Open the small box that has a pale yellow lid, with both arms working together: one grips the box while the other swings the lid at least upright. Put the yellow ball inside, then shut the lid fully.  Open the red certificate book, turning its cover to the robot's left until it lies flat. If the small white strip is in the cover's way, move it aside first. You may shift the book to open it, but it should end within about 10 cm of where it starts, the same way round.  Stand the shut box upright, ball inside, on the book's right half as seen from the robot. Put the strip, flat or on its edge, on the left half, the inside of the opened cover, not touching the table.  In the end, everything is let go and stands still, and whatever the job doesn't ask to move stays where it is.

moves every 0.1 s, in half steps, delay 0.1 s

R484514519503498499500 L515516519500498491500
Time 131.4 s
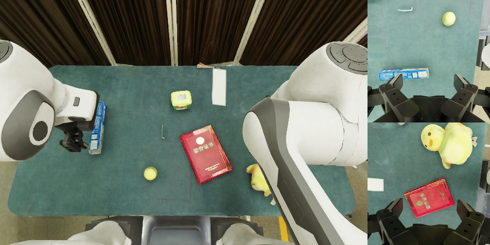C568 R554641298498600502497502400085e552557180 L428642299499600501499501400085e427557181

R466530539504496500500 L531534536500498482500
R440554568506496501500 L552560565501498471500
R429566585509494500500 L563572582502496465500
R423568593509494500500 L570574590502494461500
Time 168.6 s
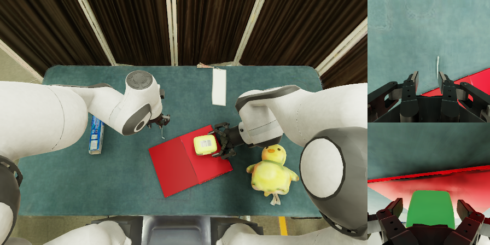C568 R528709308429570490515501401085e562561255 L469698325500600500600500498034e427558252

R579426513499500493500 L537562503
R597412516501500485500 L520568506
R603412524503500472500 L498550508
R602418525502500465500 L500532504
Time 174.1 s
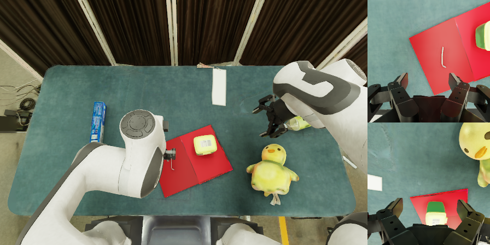C568 R568677319462592495515500401085e557551230 L475678286500600501600500498073e446557187

L495494497498500499508
L501500498
hold
hold
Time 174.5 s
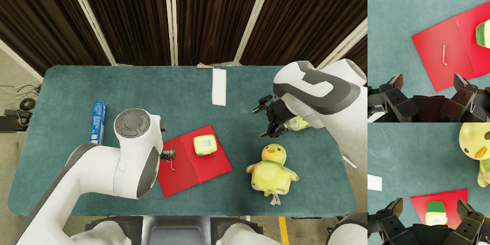C568 R568677319462592495515500401085e557551230 L474676285500600500600500498085e446558184

hold
hold
hold
hold
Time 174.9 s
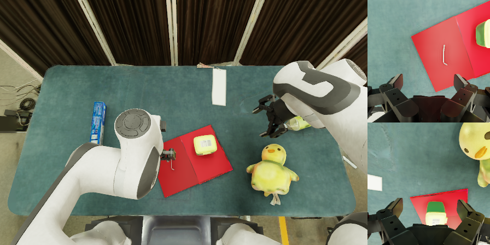C568 R568677319462592495515500401085e557551230 L474676285500600500600500498085e445558184

hold
hold
hold
hold
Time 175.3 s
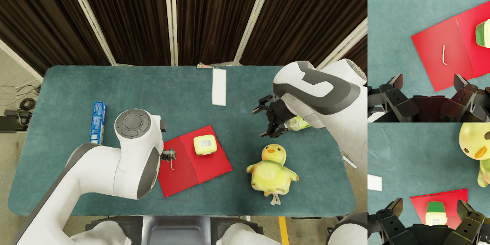C568 R568677319462592495515500401085e557551230 L474676285500600500600500498085e445558184

hold
hold
hold
hold
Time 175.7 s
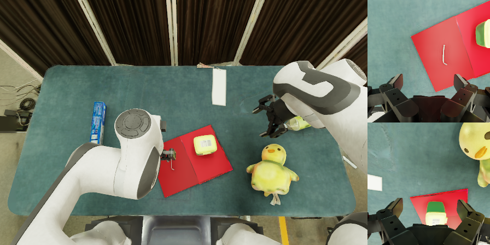C568 R568677319462592495515500401085e557551230 L474676285500600500600500498085e445558184

done
